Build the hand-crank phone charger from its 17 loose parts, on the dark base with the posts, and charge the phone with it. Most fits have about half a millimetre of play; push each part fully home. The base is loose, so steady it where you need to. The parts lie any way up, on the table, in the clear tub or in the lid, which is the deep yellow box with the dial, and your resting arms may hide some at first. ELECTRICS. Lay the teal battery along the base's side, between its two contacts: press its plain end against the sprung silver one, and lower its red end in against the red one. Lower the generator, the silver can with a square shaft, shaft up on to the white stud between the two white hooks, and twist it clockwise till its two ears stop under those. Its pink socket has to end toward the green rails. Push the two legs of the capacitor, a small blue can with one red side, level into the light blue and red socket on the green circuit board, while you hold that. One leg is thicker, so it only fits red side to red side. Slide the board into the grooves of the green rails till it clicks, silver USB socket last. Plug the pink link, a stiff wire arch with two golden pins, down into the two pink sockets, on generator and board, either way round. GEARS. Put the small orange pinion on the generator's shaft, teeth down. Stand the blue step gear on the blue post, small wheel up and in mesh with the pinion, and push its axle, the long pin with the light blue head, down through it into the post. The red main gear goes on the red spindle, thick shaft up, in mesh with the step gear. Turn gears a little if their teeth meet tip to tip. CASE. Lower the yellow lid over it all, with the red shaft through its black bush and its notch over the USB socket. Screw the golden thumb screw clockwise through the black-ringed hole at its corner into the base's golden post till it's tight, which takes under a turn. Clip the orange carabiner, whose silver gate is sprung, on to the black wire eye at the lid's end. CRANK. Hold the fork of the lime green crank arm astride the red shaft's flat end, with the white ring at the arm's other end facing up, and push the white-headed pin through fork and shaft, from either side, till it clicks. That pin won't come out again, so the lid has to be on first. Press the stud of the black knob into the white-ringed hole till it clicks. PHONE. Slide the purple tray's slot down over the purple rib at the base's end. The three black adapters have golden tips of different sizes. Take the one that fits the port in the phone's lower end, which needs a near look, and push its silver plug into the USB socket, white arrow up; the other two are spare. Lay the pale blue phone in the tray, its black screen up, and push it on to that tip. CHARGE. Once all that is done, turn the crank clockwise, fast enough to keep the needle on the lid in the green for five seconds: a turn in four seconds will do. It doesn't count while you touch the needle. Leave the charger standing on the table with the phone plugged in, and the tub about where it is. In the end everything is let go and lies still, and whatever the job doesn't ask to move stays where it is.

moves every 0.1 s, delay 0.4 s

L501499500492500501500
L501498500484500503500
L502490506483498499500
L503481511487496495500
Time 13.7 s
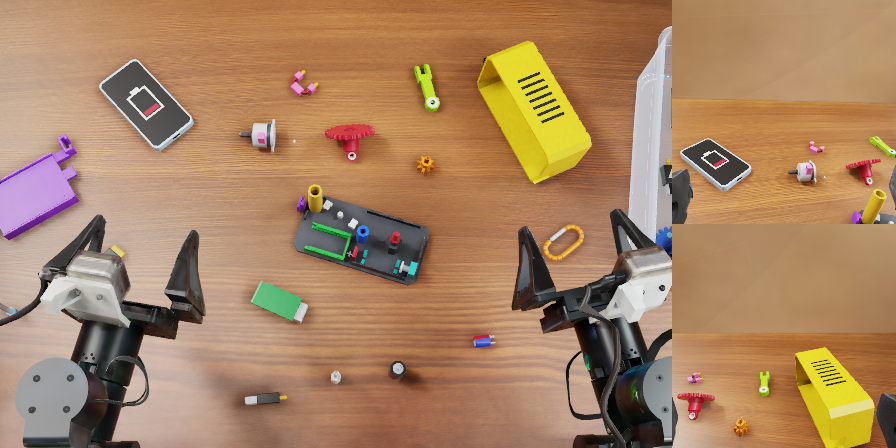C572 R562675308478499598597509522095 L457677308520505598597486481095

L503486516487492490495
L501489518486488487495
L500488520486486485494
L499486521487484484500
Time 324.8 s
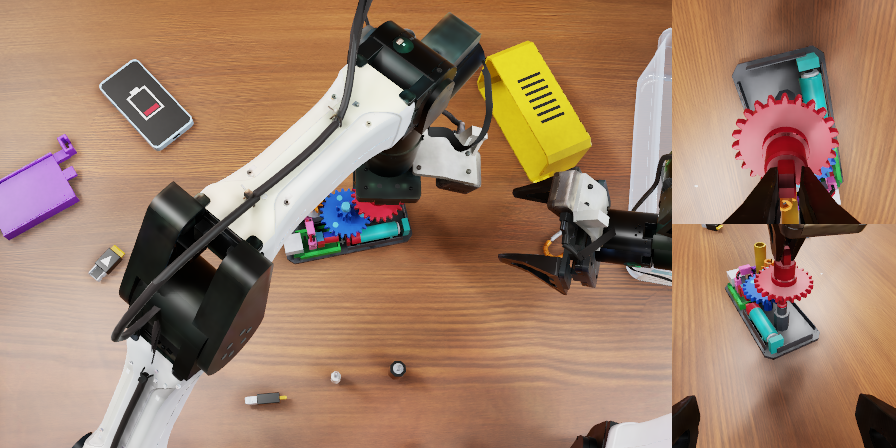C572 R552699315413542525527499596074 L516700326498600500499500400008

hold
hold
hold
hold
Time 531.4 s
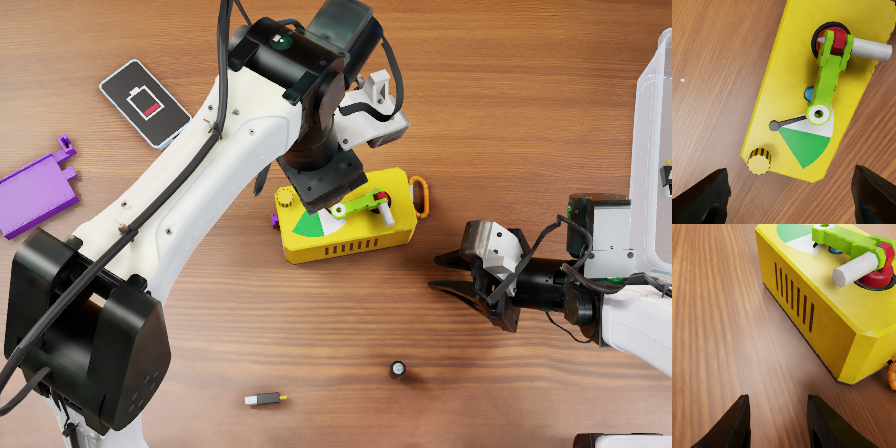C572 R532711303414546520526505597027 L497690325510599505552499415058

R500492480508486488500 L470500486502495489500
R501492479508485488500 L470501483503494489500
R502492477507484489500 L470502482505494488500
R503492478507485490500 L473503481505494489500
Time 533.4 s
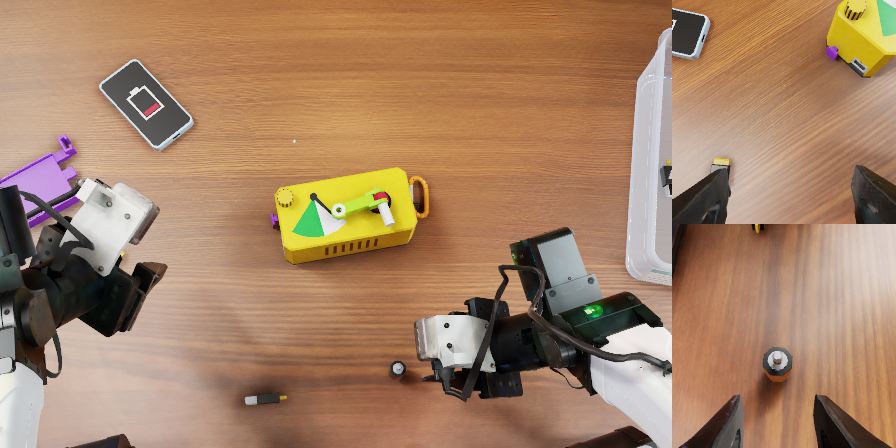C572 R529712279429570493491500600033 L452688303532580550584500446058

L505507500500503496500
L505507500500503497500
L504507500499503497500
L504507500499502497500
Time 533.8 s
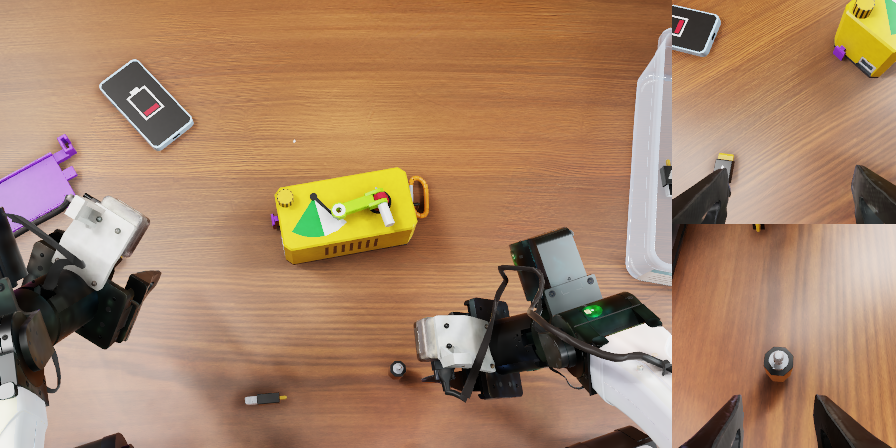C572 R529712279429570493491501600033 L450689301531578555586502449058

L504505500499502498500
L503504500
L501502500
L501502500
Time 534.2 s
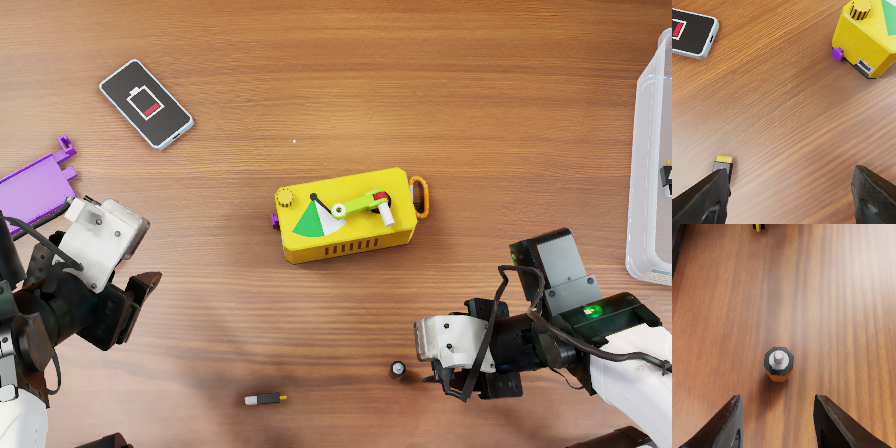C572 R529712279429570493491501600033 L451689301532577555585502448058

hold
hold
hold
hold
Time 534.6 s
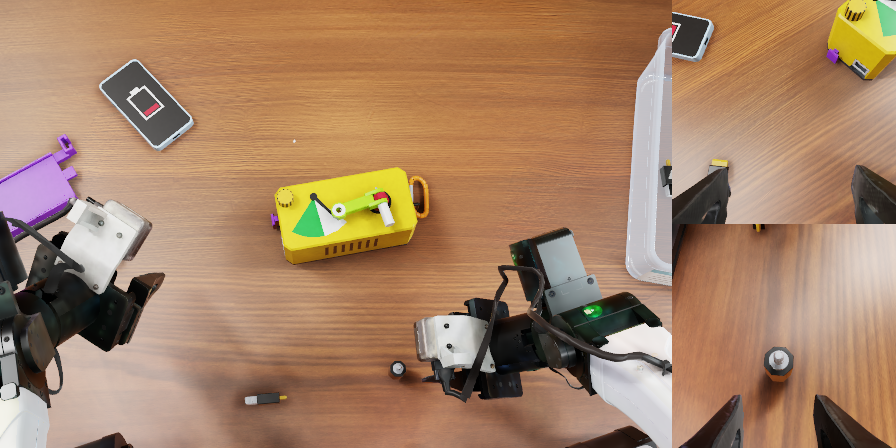C572 R529712279429570493491501600033 L452690301534576555585501447058

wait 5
R495504500501505500500
R491509499502510500500
R492510496498510499500
R496509497495509498500
R497507500495506498500
R497507500496504499500
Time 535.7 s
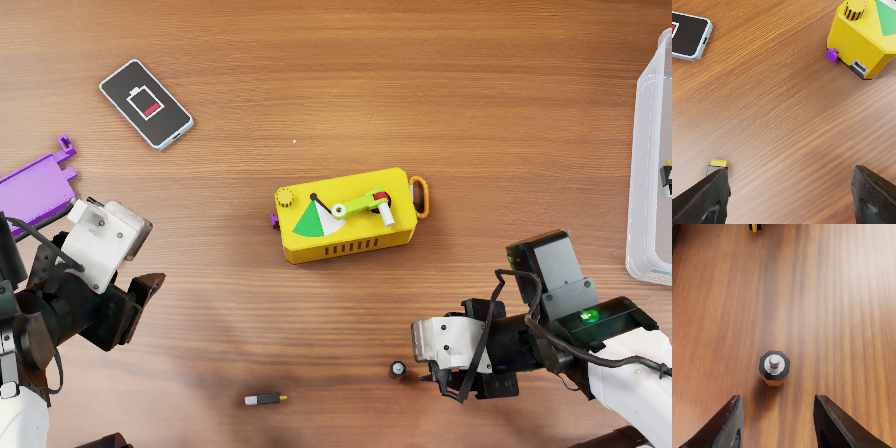C572 R527713279428570496491497600033 L452690301534577555585500447058

R495508500497503499500
R495508500498502499500
R496506500498502499500
R496506500
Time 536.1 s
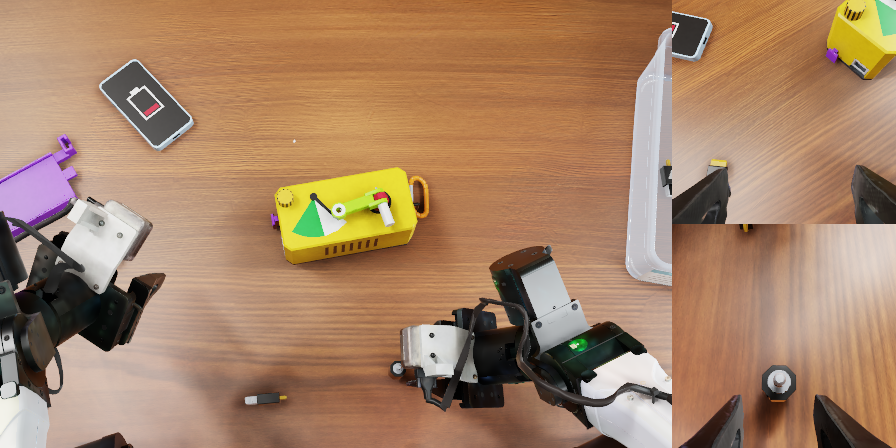C572 R525716278429570500497498600033 L452690301534577555585500447058

R495506500
R495507500
R497506500
R499504500
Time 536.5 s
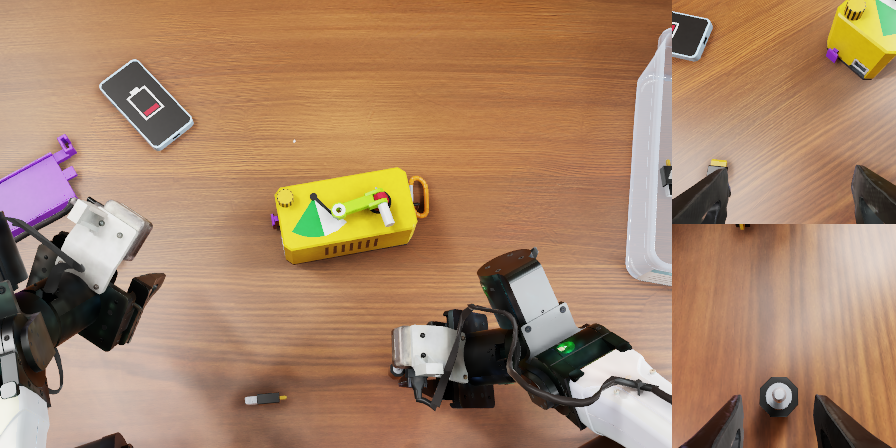C572 R523718278429570499498499600033 L452690301534577555585500447058

hold
hold
hold
hold
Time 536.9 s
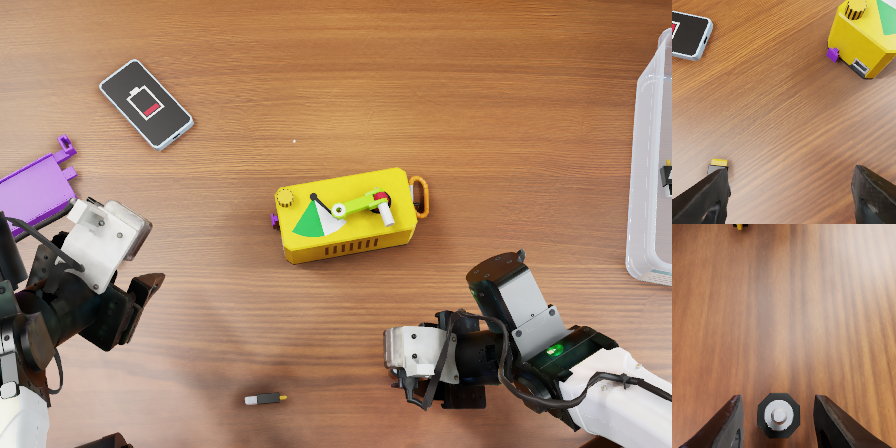C572 R521720278429570499498499600033 L452690301534577555585501447058

R500500501500501500467
R500500501500500500467
R500500500500500500484
R500500500500500500484
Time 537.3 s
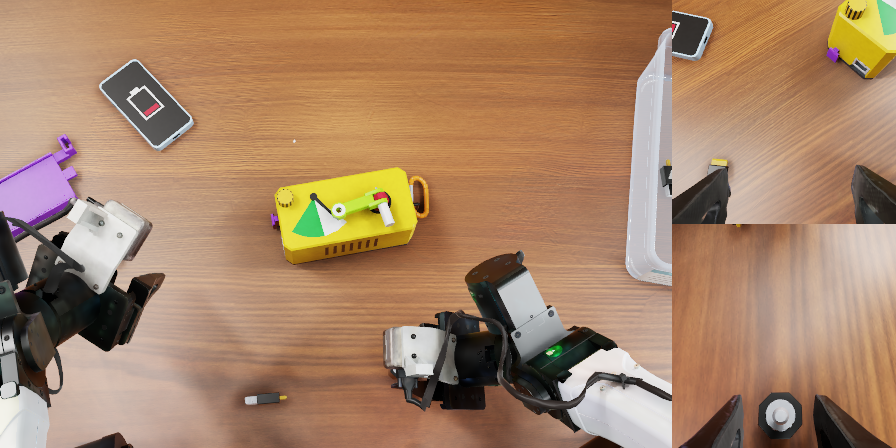C572 R521721278429571499499500600033 L451690301534577555585501447058

R500500500500500500484
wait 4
R497486505499501502490 L501495508505500496500
R494471509499502504490 L502491517510499493500
R491462514500502506490 L505489518511500491500
R481458523497504511490 L510486518512501488494
R477460526490506514490 L512483520514502486494
